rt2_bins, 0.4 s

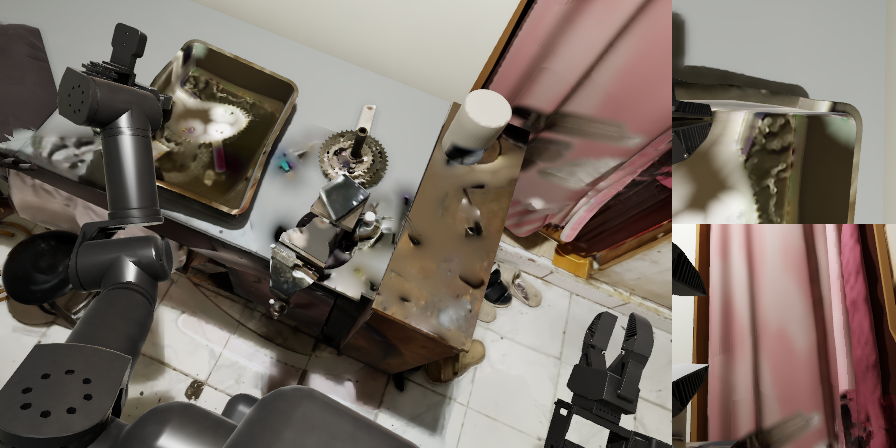R 450 -389 220, 98 -2 22, 22 8 -97, 56. L 589 598 64, 62 8 -78, 7 -100 -4, 2. Camera 133 39 826, 40 9 -91, 39 -92 9

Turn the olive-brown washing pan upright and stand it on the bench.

0 128 128 128 128 128 128 99 128 132 111 111 127 128 255
